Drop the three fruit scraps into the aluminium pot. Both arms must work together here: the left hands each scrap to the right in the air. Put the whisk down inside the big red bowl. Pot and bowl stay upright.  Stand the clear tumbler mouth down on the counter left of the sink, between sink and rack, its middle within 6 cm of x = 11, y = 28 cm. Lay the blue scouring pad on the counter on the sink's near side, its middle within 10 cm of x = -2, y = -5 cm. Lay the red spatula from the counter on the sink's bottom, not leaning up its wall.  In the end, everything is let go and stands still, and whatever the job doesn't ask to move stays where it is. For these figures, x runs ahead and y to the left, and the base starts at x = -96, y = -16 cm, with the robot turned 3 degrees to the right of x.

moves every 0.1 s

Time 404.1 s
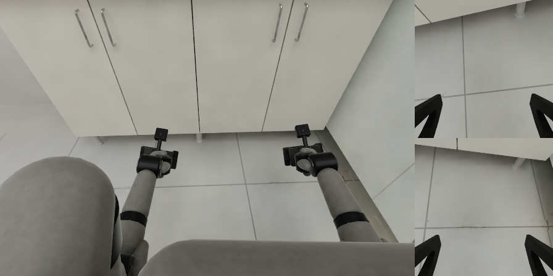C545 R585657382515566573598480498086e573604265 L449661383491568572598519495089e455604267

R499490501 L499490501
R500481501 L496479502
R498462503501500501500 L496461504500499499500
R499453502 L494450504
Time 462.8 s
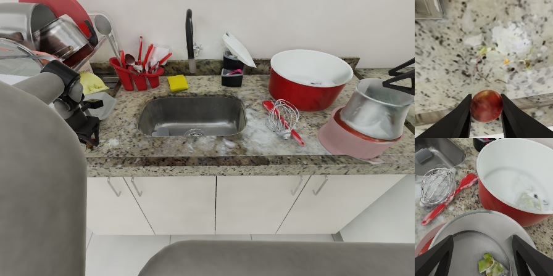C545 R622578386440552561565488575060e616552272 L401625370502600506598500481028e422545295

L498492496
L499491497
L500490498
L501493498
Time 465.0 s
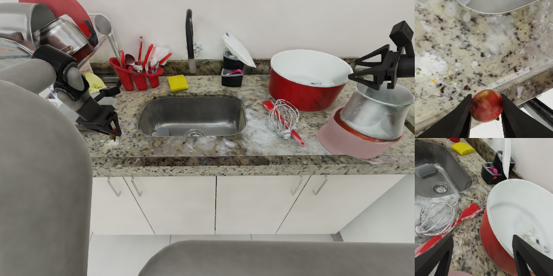C545 R598575394432539562554470578060e613560274 L426614370531594513590475465028e416540288

R463500505508494500500 L535486507507507488500
R463500504509494500500 L532487506506506489500
R463500503509495500500 L532487506506506489500
R463503501508495500500 L535486507506506489500
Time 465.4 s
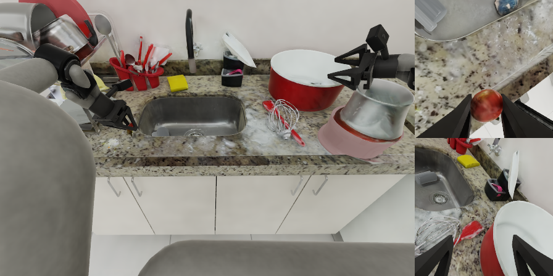C545 R584575396428532561548460578060e610565276 L440609372547587515582464455028e414540286

R463503499509494500500 L535486507506507488500
R463503497509494500500 L534485507506507488500
R463504496508495500500 L534485507506506488500
R463505495508495500500 L536485507507506488500
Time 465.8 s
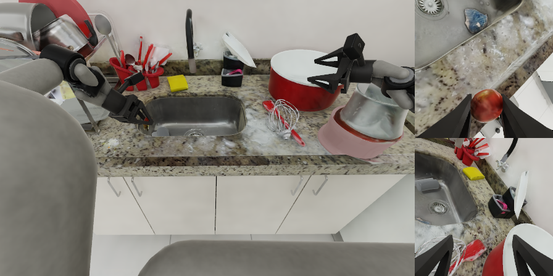C545 R570576396424526559542450576060e608570276 L453605373561577516571455446028e414541286

R464505494508495500500 L537486507507507488500
R465506492507495501500 L537486506506507488500
R465506491507495501500 L537485507506507488500
R466507490507495500500 L540484507506507487500
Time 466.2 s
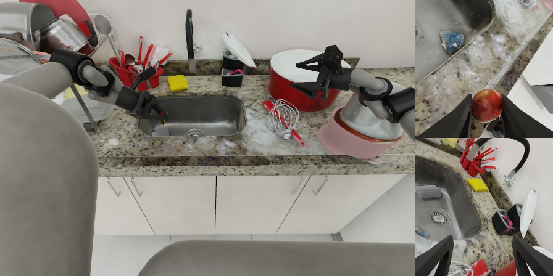C545 R558578394420521557538444573060e605574277 L464601374572568515560450438028e414544287

R465507488507495500500 L540484507506507487500
R466507487507495500500e490517496 L539484507507507488500
R467508486507496501500e489517496 L539484506507507488500
R468508485507496501500 L539483506506507487500
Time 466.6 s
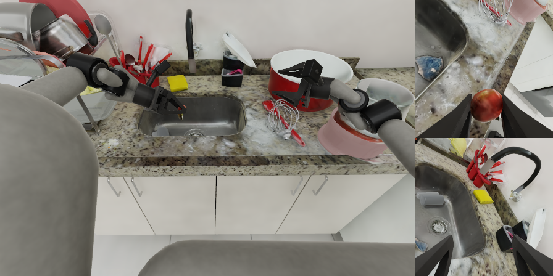C545 R544582389417516553532436569060e601581276 L480596375584553511544445429028e417549290

R468509484506496501500 L539484506506507487500
R468507485506496501500 L539484506506507488500
R467508484507496500500 L538486506506506489500
R468508484507496500500 L537489505505505490500
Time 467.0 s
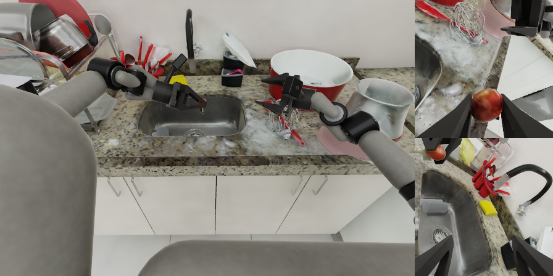C545 R531586383414512550528429565060e598585274 L496591376592539505528444422028e421554293

R468507484506496501500 L537491503505504492500
R468507485506496501500 L538494501504503494500
R468507484507495501500 L538497499503502496500
R472506486506496501500 L535499499502500498500
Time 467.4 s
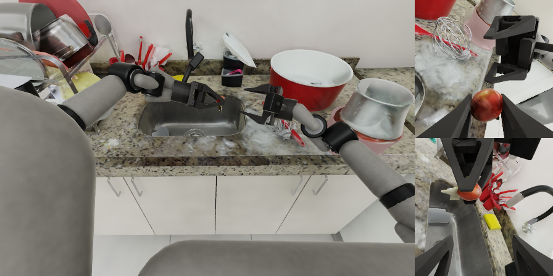C545 R519589378411508546524424560060e594590274 L509589375595532503521445419028e425559296

R476505489505497501500 L531501497e511516504
R487503494502499501495 L518500499e507512502
R495500497501499501495 L508499501
R500499500500500500495 L499499505
